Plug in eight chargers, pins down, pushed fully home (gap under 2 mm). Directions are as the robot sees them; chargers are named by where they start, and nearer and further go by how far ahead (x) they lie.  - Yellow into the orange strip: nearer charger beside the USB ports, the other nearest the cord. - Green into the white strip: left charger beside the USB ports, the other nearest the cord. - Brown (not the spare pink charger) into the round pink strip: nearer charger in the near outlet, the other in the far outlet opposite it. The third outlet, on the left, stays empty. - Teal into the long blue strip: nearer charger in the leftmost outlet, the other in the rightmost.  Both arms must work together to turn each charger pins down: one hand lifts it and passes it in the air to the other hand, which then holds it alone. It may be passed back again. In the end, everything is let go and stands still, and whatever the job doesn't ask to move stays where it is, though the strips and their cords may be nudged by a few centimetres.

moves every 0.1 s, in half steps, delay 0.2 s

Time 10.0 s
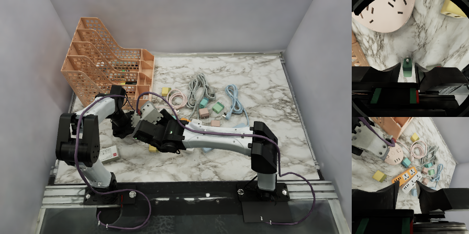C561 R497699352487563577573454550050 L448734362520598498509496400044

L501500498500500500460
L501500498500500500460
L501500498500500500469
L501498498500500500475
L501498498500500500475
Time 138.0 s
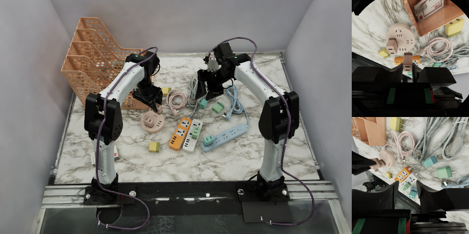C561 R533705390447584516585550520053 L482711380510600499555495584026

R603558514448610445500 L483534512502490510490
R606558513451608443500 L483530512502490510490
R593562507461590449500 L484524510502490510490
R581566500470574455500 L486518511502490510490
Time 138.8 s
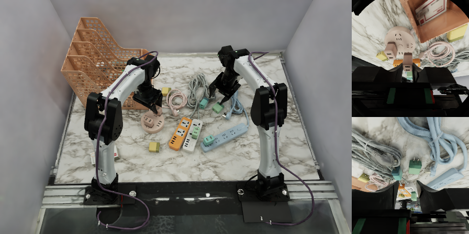C561 R552722397491599505575510434053 L482715380509600500553495584026

R519518491492506488500 L486512507500492509490
R519516493494504489500 L489508506501494507490
R517514492494504489500 L492504503
R517514492494504489500 L495502502
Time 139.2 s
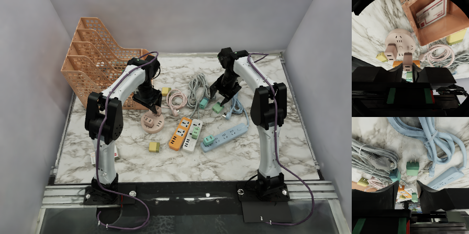C561 R553723397493600504573508432053 L481716381506600500552497586026

R517514492493502490500
R513510491494502493500
R509504491
R505498494
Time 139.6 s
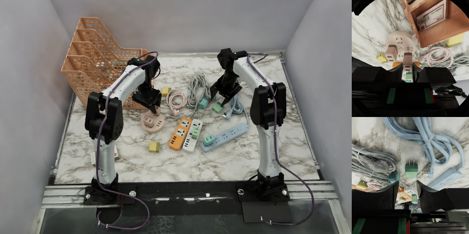C561 R554725397496600503572505431053 L480717382504600501550497586026

R502496495
R502496496
hold
hold
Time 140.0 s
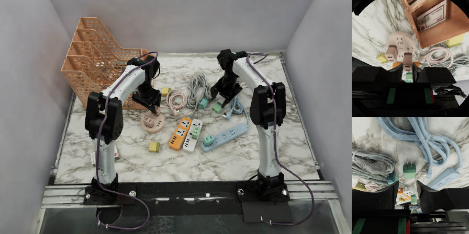C561 R555725396498600502572503431053 L480717381504600501550497586026

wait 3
R497496501
R497496501 L500502500
R497496501 L497506501498498499490
R497496501 L495510502
R497496501 L495514502
R497496501 L497514503
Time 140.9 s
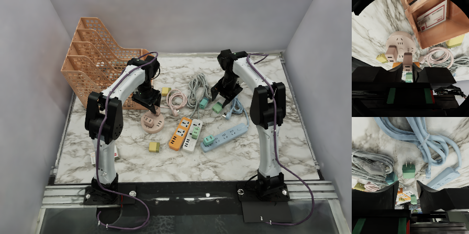C561 R555725396498600501572502431053 L479717381504600501550498587026

R497496501 L501512503
L504506502
L504502502
hold
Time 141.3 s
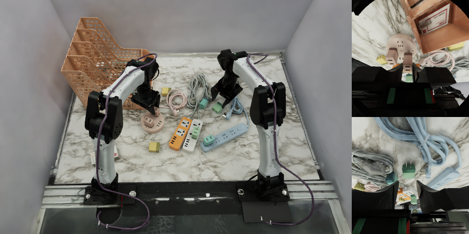C561 R555725396498600501572502431053 L478720382504600500549498587026

L504498502
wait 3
L502500501
L502502501
L502504501
L500506500
L501508498
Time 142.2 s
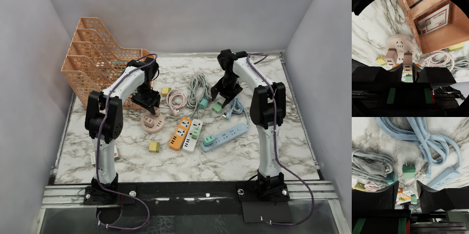C561 R555725396498600501572503431053 L479720382504600500549498587026

L499510497
L499512497
L501512498
L501516498
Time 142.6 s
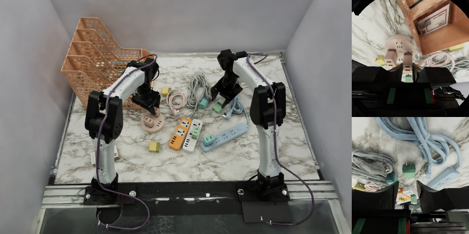C561 R555725396498600501572503431053 L479721382504600500549498587026

L500518500
L500524500
L500528500
L500522500
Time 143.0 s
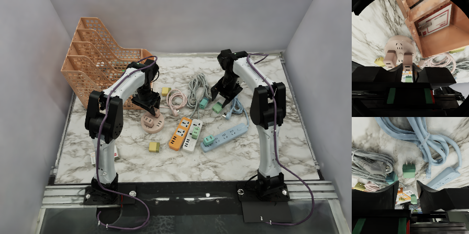C561 R555725396497600502572503431053 L479723382504600500549498587026

L501528498
L503534499
L503534497
L503542497
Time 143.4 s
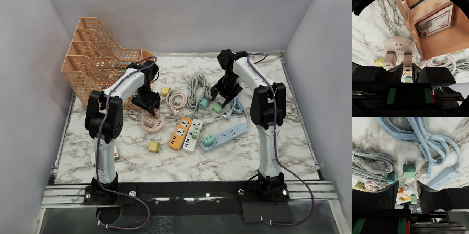C561 R555725396497600502572503431053 L479723382505600501549497587026

L503548497
L503540499
L503548499
L504556500
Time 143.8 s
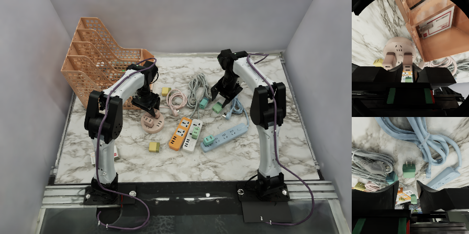C561 R555725396497600502572503431053 L478724382505600501549496587027

L504556500
L504564500
L504570500
L500500500500500500490
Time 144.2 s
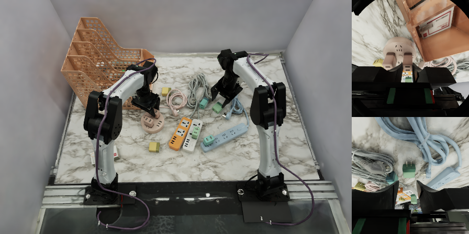C561 R555725396497600502572503431053 L478724382506600502548495587027

hold
hold
hold
R502508501
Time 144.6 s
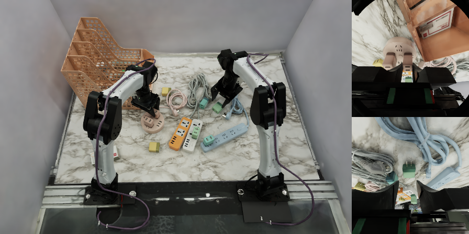C561 R555725396497600502572503431053 L478724382506600502548495587027

R502514501
R502528501
R503540499
R502538501
R503536503
R501532507
R502532505
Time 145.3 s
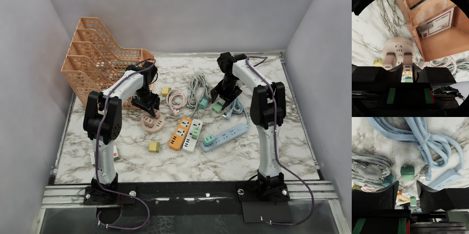C561 R555729395498600501572502431053 L478724382506600502548495587027

R503532503
R504532502
R504532502
R504534502
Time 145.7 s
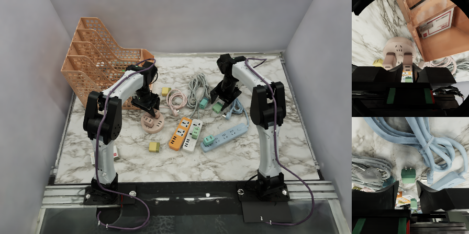C561 R555731395497600502572503431053 L478724382506600502548495587027

R504530502
R503528499
R503524499
R503524497
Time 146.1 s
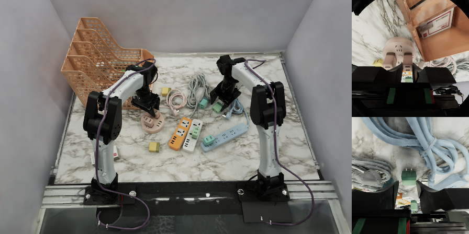C561 R555733396497600503572504431053 L478724382506600502548495587027

R504524495
R504524495
R504522495
R503520497
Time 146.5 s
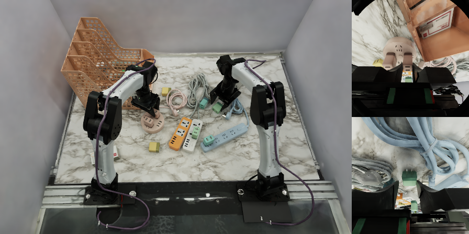C561 R555733396497600503572504431053 L478724382506600502548495587027

R503518497
R503516497
R502512496
R501504498
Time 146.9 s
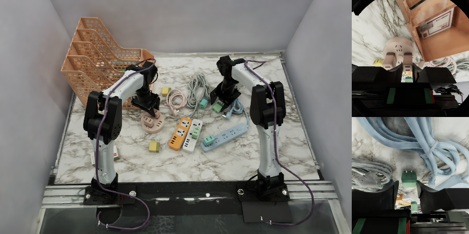C561 R555734396497600503572504430053 L478724382506600502548495587027

hold
hold
hold
R499496502500500500460 L500502500500500500515
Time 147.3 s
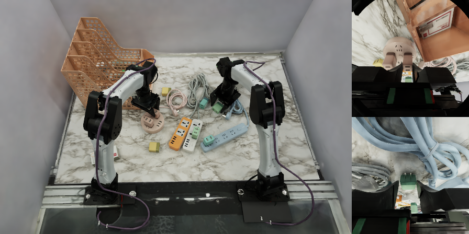C561 R556736396498600501572503430053 L478724382506600502548495587027

R499496502500500500460 L500502500500500500515
R499496502500500500460 L500502500500500500514
R499496502500500500460 L499496502
R499496502500500500460 L501488503
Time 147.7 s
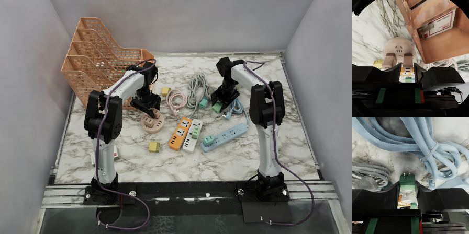C561 R556736396498600501572503430041 L478726381506600500548497588040

R499498502500500500460 L501486503
L501488503
L499488502
L499488502
R500490500 L500480500
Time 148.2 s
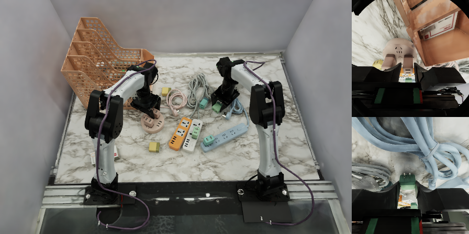C561 R556736396497600502572503430041 L478727382506600500548497587040

R501482498 L500474500
R496454498499502502490 L503452499
R492430499499504506490 L504430500503502499500
R466410507498524528490 L544412505509516491500
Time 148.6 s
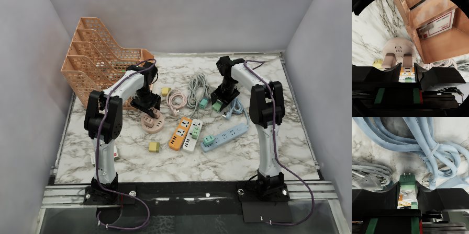C561 R555734397497600502572503430041 L478725382506600502548495587040

R444398512497542549490 L577402504516532485500
R427386515491556568490 L614404495519548478510
R420370521488564580490 L638410486521560472510
R418344526487564586490 L644418478522564471508
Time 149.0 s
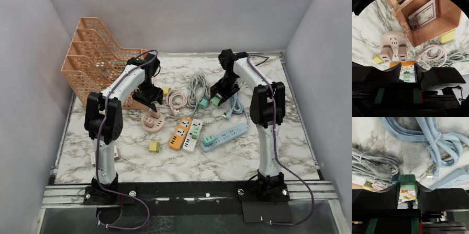C561 R551725399483599502561512422041 L487712385511599510556486581042

R418328526488562589490 L643426475523566469500
R429330520487552582490 L638428482527568466500
R441336519487542576490 L638428492533570462500
R456366515492530560490 L619432528544568456500
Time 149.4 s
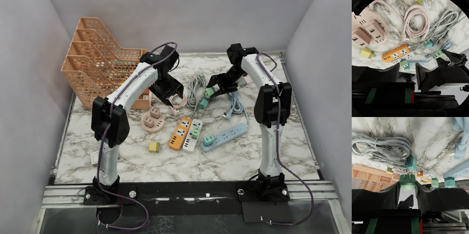C561 R543712403455589503533520408041 L506700383526595517573469561050

R468394512496520547490 L601436557553566452500
R478418505501512531490 L567444594561558453500
R483430503505506522490 L543444623570552453500
R488438501509504515490 L537468622561540462500
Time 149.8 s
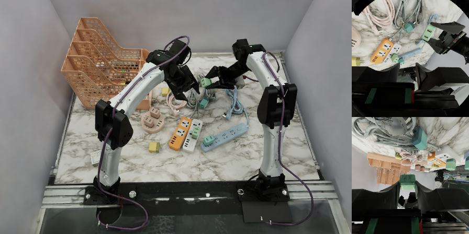C561 R538700405435576505513517402041 L523687385552582523579443524050

R490440502511504514490 L541492609551530470500
R491446500510502511490 L549516571532524482500
R491446500510502511490 L550524545518518489500
R494452499510502511490 L539514526511514490500
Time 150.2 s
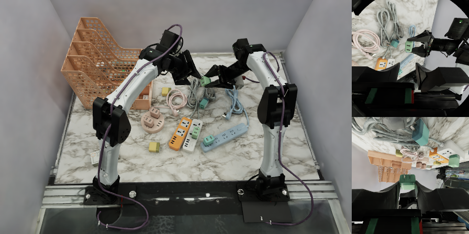C561 R537698406433574505511517402041 L525683401566567535571430500050

R496466500507502508490 L532502517510512492500
R497486501 L527492512511510490500
R500508500 L525492513509510491500
R502522501 L524494511509510491500
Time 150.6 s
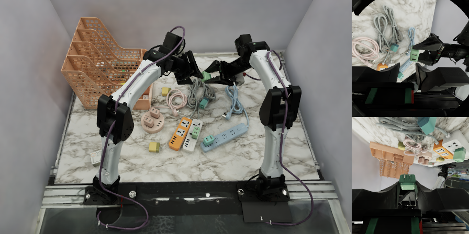C561 R536689406430570511510524403041 L527686403566566534571430498050

R502522501 L522496510506510492500
R502520501 L520496509505508494500
R502518501 L515500507504506495500
R500518500 L507502503
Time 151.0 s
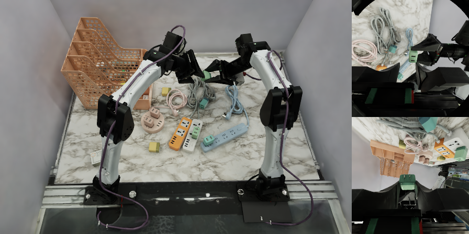C561 R536690406430570511509524403041 L529685404569563534569428494050

R502516501
R501514503
R501512503 L498504499
R501510503 L496504498
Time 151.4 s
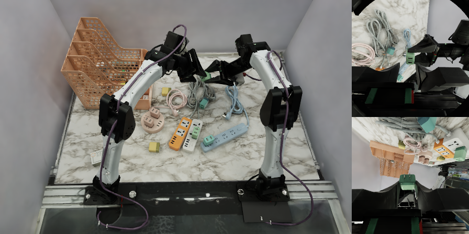C561 R536690405430570510509523403041 L530685405571562534568427491050

R500504500 L496504498
L496504498
L496504498
L496504498
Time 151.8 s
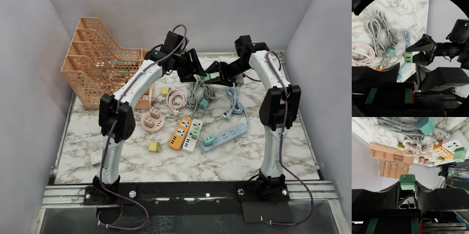C561 R536692406430571509509522403041 L530685405571562534568427491050

L496504498
L496504498
L496504498
L496504498
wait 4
L503500499
L504502500
L514508504497498501500
L521512507
L523514508
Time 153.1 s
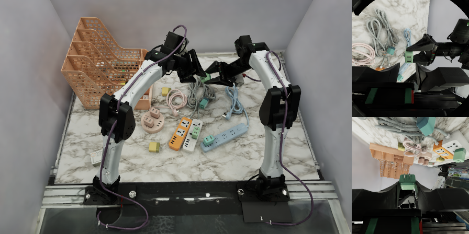C561 R536692406430571509509522403041 L530686404571562533568427492050

L525514512
L522512514
L521506516501494498500
L520504518501494498500
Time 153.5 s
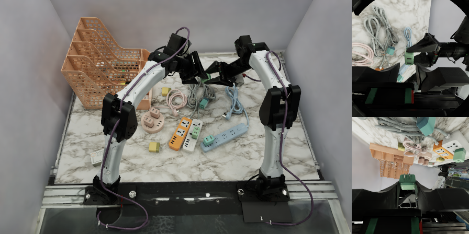C561 R536692406430571509509522403041 L533689404571563532569428492050

L518500515501494498500
L517500516502494496500
L517500516502494496500
L514498517502494496500
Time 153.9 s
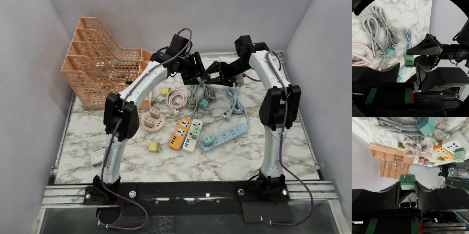C561 R536692406430571509509522403041 L534690405570564532569428493050

L514498517502496496500
L512496517503496497500
L513492515504496495500
L511490514504496495500
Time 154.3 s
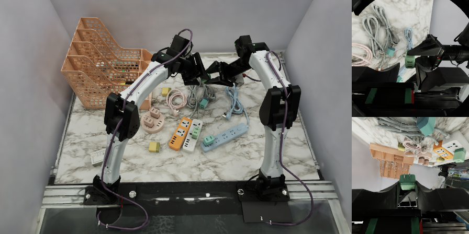C561 R536692406430571509509522403041 L535691405570564532569428494050

L511490514504496495500
L510490511
L508492510
L506494507
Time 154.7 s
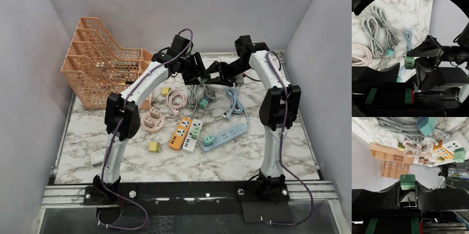C561 R536692406430571509509522403041 L535691406570564533569428494050

L503498503
hold
hold
hold
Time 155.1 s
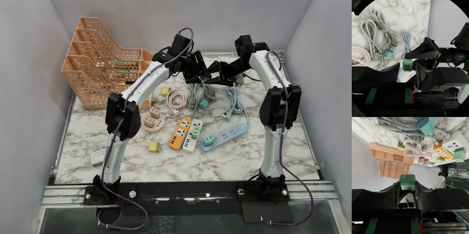C561 R536692406430571509509522403041 L536690407570562534568427493050

hold
L498502499497500501460
L498502499497500501460
L498502499499500502461
L499500497498500499475
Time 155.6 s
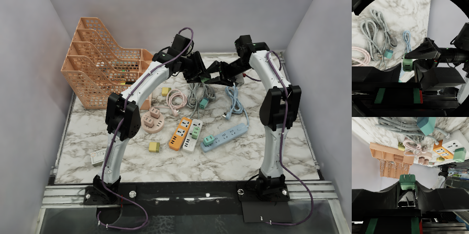C561 R537692406430571509509522403041 L536690407570562535568427493027

L499502497498500499475
L499502497498500499475
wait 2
R500500500500500500517
R500500500500500500517
R500500500500500500516
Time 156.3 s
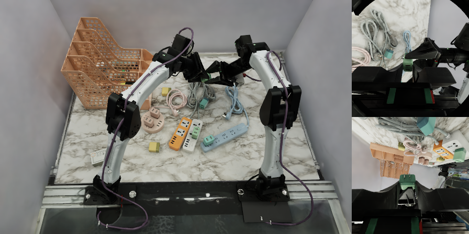C561 R537692406430571509509522403041 L536690407570562535568427493027

R500500500
hold
hold
L500494500
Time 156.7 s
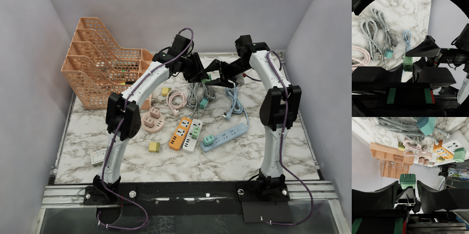C561 R537692406430571509509522403057 L536691407570563534568427495027

L500494500
L500494500
R508498501 L501494498
R516494503 L501494498
R541490501502498496500 L501494498
R566486504502498490500 L500494500
R578526507509492465500 L500494500
R578578507514488440500 L500494500
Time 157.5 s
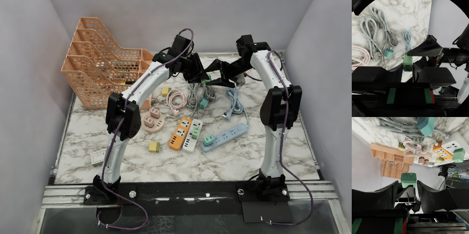C561 R540690406431571511509523403057 L536691406570563534568427495027

R573630503514484416486 L500496500
R576652502515482404486 L500494500
R584646508519480395489 L500494500
R593626518526478391500 L500496500
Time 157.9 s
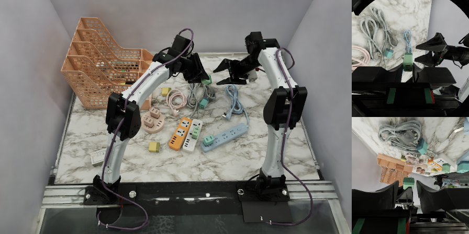C561 R552700407453587514519526405044 L536691406570563534568427495027

R605592530531478389500 L501500494502502505490
R614568534534478388500 L503504488501502507490
R607540536531482398500 L508522464499508522490
R599520534527484407500 L512538440498510534490
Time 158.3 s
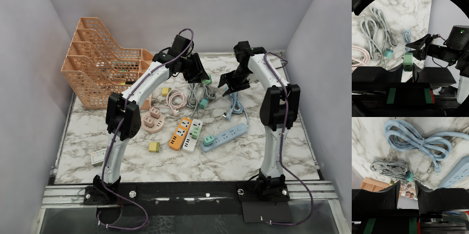C561 R563718407495598518541519411043 L536691406570563534568427494027

R575504532522488429500 L510558406497518556490
R558496527519492445500 L504572385498524572490
R540492518513496462500 L482578371499530585490
R527492512510498474500 L461594368499534594490
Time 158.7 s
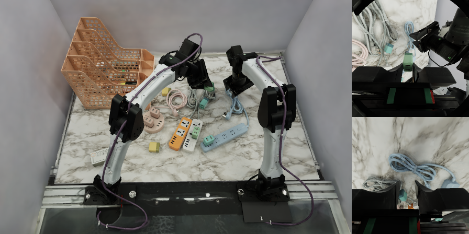C561 R573722409525593528552511415043 L541694394563573527578438487027

R517490512506498481500 L433600373495536603490
R512492508507498485500 L414596380495538608490
R510492507504496486500 L418580421492528589490
R508492506504496486500 L421570451489518572490
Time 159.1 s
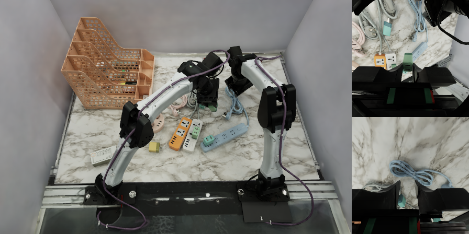C561 R575722410531590530553510416043 L543701374538591518590469468027

R506492505503498488500 L430560481489506552490
R504494506503498493500 L435554497491500540490
R502496505 L441548499492498532490
R503496503 L449546505495496526490
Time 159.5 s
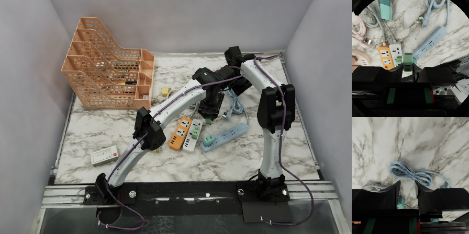C561 R576722410534589531554508416043 L540707367521597513591486460027

L452546509496496523490
L460540515501496518490
L467528516503496512490
L472510518505496509490
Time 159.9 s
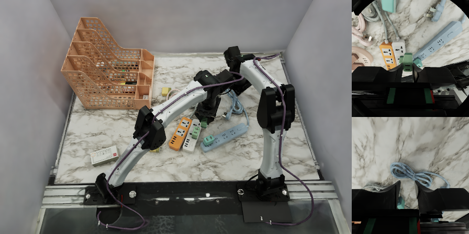C561 R576722411536588532555508417043 L535715366512599508592492461027

L475494515507496508490
L475484515508496506490
L474482510506496507490
L472484509506496507490
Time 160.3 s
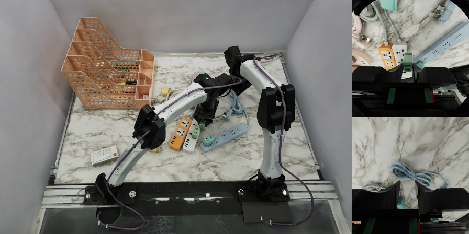C561 R576721411536588532555508417043 L535718367511599508592493462027

L472484509505496509490
L473486507505496509490
L473488507503498508490
L479490503501498507490
